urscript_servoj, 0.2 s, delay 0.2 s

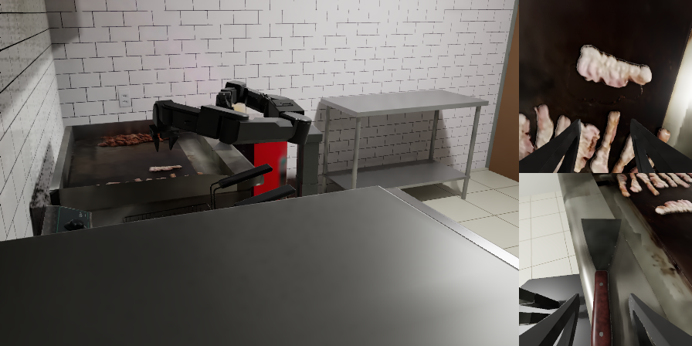R joints -99 63 87 -133 -101 12 41, 385 -88 474, 11 80 -59, 99 -13 2, 49. L joints 104 -41 -94 68 105 -42 -88, 639 230 474, 9 -22 -97, -94 -35 -1, 50. Torso joints 100. Base. Camera 517 1982 995, -14 -93 -34, -99 15 0
servoj([-1.7257, 1.1059, 1.5169, -2.3262, -1.7573, 0.2145, 0.7232]) # right
rq_move(130) # right
servoj([1.8205, -0.7188, -1.6419, 1.1916, 1.8371, -0.7322, -1.5320]) # left
rq_move(129) # left
set_torso([0.100])
set_base([0.000, 0.000, 0.0000])

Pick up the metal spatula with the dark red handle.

servoj([-1.6623, 1.1391, 1.5496, -2.3262, -1.6760, 0.2512, 0.6834]) # right
rq_move(127) # right
servoj([1.7947, -0.6462, -1.7157, 1.0861, 1.8282, -0.9289, -1.4849]) # left
